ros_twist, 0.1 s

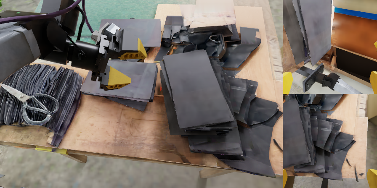R 270 -275 317, 47 1 -88, -1 -100 -2, 93. L 318 50 222, 6 -91 -41, 9 -41 91, 92. Camera 67 -5 568, 47 8 -88, 8 -100 -5

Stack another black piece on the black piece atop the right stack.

finished: true
